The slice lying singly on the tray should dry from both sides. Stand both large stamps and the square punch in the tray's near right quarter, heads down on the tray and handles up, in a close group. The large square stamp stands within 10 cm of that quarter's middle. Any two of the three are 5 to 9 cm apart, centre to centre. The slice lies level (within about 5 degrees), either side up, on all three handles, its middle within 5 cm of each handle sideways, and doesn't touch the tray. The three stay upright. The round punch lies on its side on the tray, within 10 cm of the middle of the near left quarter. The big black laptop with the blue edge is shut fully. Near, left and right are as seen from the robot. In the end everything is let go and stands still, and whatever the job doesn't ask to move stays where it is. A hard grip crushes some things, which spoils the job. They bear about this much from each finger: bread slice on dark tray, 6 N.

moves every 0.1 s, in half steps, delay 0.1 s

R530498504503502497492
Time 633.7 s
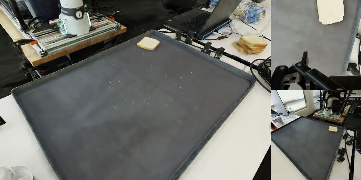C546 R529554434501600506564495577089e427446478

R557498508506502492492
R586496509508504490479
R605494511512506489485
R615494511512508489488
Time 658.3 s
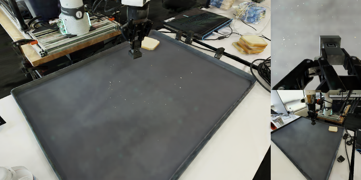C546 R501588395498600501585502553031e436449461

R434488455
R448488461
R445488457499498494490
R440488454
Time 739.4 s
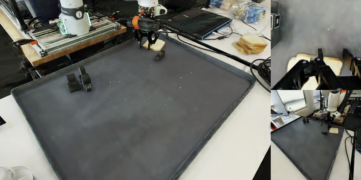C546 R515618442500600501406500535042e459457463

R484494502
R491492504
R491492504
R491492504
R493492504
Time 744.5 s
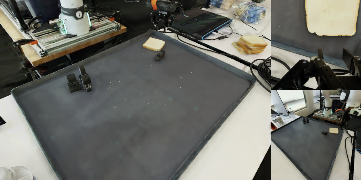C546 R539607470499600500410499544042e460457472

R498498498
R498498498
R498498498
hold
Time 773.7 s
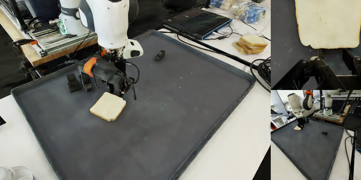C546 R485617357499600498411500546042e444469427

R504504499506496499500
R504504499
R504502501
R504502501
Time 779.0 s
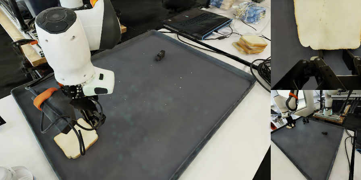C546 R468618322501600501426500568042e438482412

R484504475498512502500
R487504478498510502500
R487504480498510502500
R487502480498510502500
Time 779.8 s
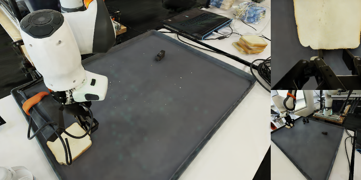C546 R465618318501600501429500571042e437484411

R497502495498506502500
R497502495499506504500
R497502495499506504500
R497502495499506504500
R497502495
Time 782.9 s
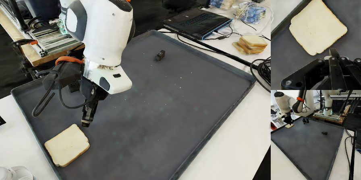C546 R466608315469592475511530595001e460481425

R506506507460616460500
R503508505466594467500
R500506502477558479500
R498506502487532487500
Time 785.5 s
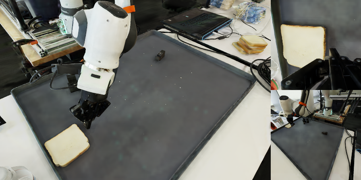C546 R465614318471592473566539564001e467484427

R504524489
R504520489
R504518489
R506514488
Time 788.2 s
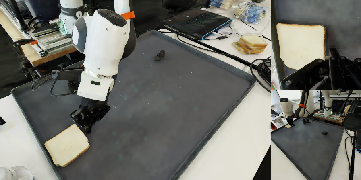C546 R464617316472592473567539564001e467487425

R492504492
R494504491
R494504491
R496504493
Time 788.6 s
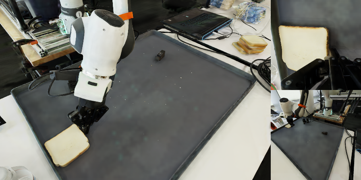C546 R463618316472592473567539563001e466487424

R496504493
R496504493
R496502493
R496502493
R498502492
R498502492
R501502494
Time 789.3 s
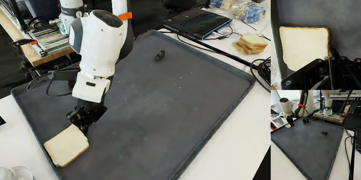C546 R462618315472592473567539563001e466487424

R501502494
R501502494
R501502496
R499502496
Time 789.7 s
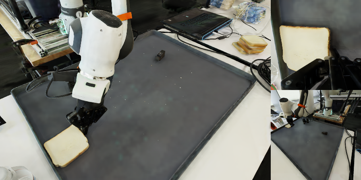C546 R462618315472592473567539564001e466487424

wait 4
R500494498
R500486498
R498478498
R498470498
R494462499498502502500
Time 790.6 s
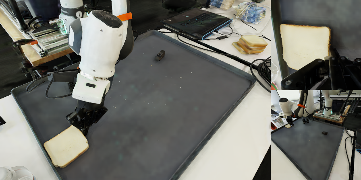C546 R463617314472592473566539564001e466487424

R490454500
R486446501497502505500
R482442500497502507500
R478442501496502511500
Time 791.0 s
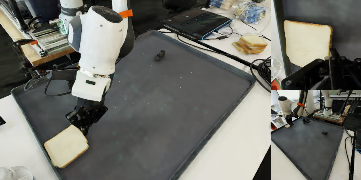C546 R464613312473592471567540563001e466486424

R472444502496502511500
R472450504494502512500
R471454507494504512500
R469462509493506514500
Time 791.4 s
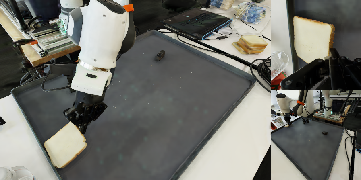C546 R463608311470590468564543564001e467485427

R470466513491506514500
R472472512489506515514
R474478514489506515507
R476480510487506515511
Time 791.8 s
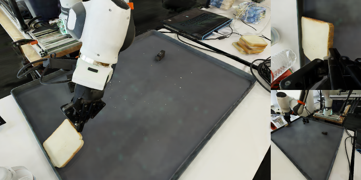C546 R462604311465587465562549562012e469484429

R474482502484506518500
R473484500482506519513
R474484496480504519508
R472486494478504519506
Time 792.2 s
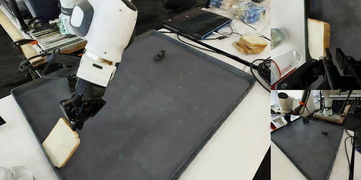C546 R460602310459582460558557558023e474486433

R470484493478504519500
R468484493478504519500
R468484493478504519500
R468486495478504519500
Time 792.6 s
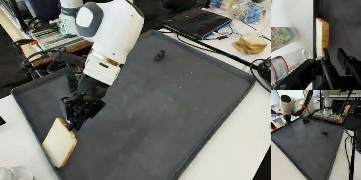C546 R459600308452575454552567553023e480491436

R470486496478504519500
R470488496478504519500
R470488496477504517500
R470488496479504517500
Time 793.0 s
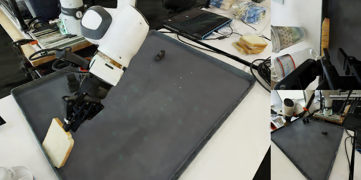C546 R457599307446566448546575547023e485497439

R473488498481502515500
R475488498482502512500
R477488499486502509500
R480488502489504507500
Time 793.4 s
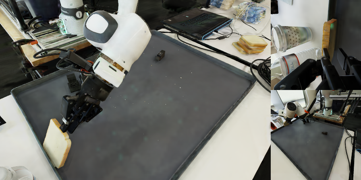C546 R456599306442559445541581543023e489503442

R482490504490504502500
R484486504492504500531
R484484502494504499531
R486484503494502499529
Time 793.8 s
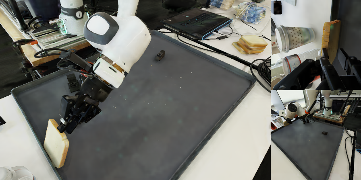C546 R454599305440558444540582542035e490505442

R488484503494502499520
R493482504494502499512
R495482503493502497500
R495482503493502497500
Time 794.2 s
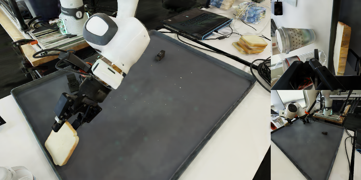C546 R454599305440557444539582542055e490505442

R497482503493502497500
R497484505
R498488509
R500492510
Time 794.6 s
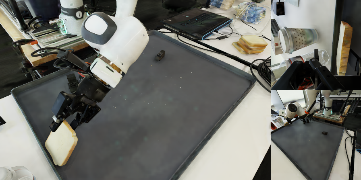C546 R453597305440556443540583539055e490505443

R502496510
R504498507
R503500503
hold
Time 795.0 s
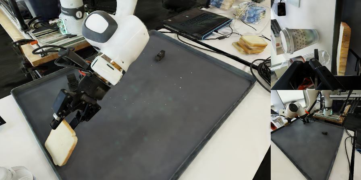C546 R453597306440555442540583538055e490505444

hold
hold
hold
hold
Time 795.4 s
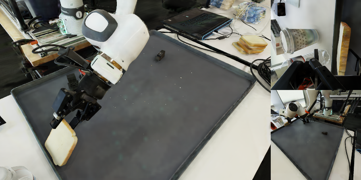C546 R453597306440556443541583538055e490504444

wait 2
R500514500502500500494
R500524500502500500494
R500534500502500500489
R502538498502500500494
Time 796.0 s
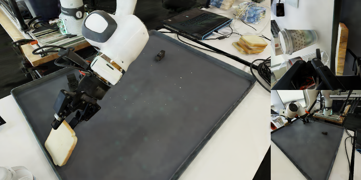C546 R453599307440557444541582539047e490504443

R503528493500500500495
R504526489498500500494
R505524487498498498494
R505526485
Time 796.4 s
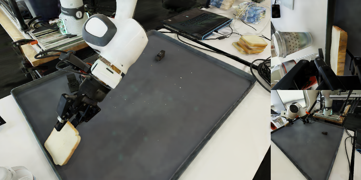C546 R453602308440558445542581541036e490504442

R505522485
R503524485496500501494
R503524485496500501494
R504528483
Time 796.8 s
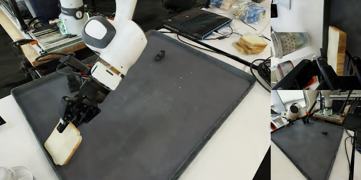C546 R453604308441559445542581542030e490505442

R502526483
R502520481
R502516481
R502512481
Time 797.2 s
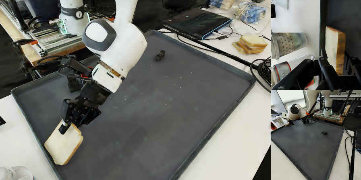C546 R453606308441559445542580542030e490506441

R502512483
R502510483
R503510485
R502508489
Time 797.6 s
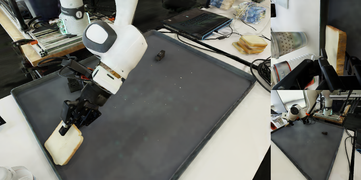C546 R453607307441558444542581541030e490508441

R501504494
hold
R500496498
R500494500
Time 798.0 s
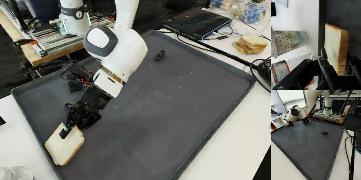C546 R454608306441558444542582540030e490510440

R498494500
R498494502
R498496502
R499498504
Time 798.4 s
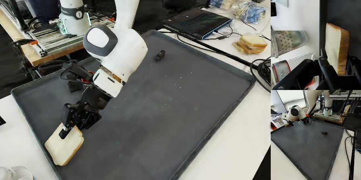C546 R453608306441558444542582539030e490510440

R499498504
R501498504
R501498504
R501498504502500500482
R499498504502500500482
R499498504502500500485
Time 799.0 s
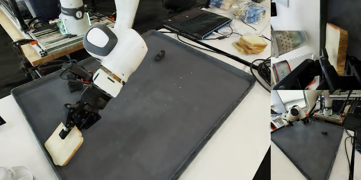C546 R453608306441558444542582539018e490510440

R499498504502500500494
R501498504
R501498504
R499500504
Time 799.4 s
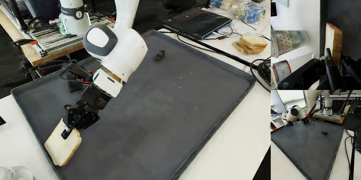C546 R454608306441558444542582540012e490510440

R499500504
R499502504
R499502504
hold
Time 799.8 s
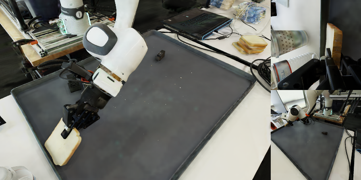C546 R453607306441558444542582540012e490509441

R504484507
R510466510
R513448513
R514436517
R518430525497502505500
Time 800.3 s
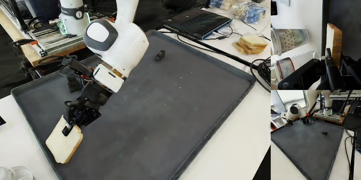C546 R456602307442558443542581540012e490506443

R522430534494504510500
R533430546489506517500
R539432555484508522500
R534440568481510525500
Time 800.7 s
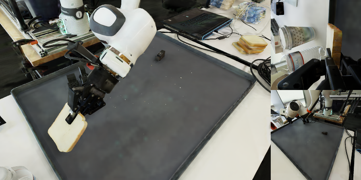C546 R460593312439555443539584538012e493502451

R524444577477512526500
R508456555478510521500
R492466555478510519500
R480472558478512519500
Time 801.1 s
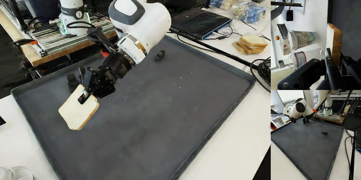C546 R465589325432548444534588533012e496502464

R476474548477510517500
R478474556478510519500
R480472564476510520500
R482472555477510517500
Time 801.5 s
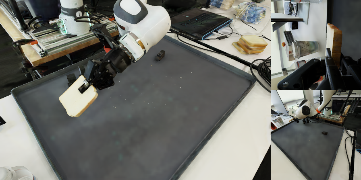C546 R461590336426541446530591529012e498504473

R483470559477510517500
R482468564475510518500
R485470553477508516500
R485472559477508517500
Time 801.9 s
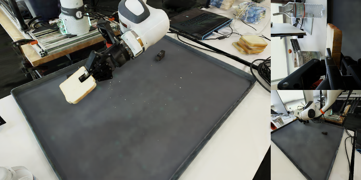C546 R459590348421534449525594524012e498505482

R484474565477510517500
R486476555477510516500
R487478560477510516500
R486478565474510514500
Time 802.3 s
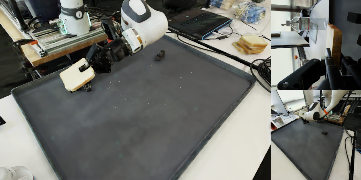C546 R456589359417527451520596520012e498506491

R490478556476508514500
R492488553476508512500
R492494545478508511500
R494494530477506509500
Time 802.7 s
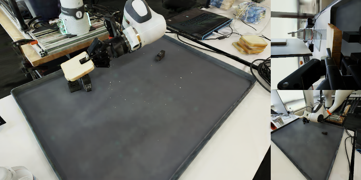C546 R453590370414521454515598516012e497507497

R498502511479504507500
R502508498480502504500
R504510489482502502500
R505510485482502502500
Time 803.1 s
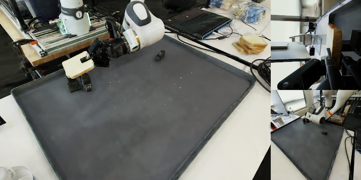C546 R452593374413518455513598514012e497509500

R506508482482502502500
R509508477484502500500
R511504475484502500500
R511506475484500500500
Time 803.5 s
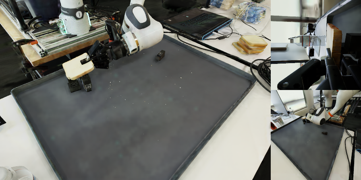C546 R452595375412518455513598514012e497511500

R511508475484500500500
R511510475484500500500
R513506475484500500500
R512500473484500500500
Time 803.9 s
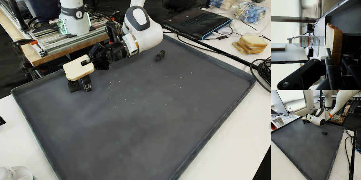C546 R452597375412517455513598514012e497512499

R512496473484500500500
R511496475484500500500
R511496475484500500500
R511496475485500499500
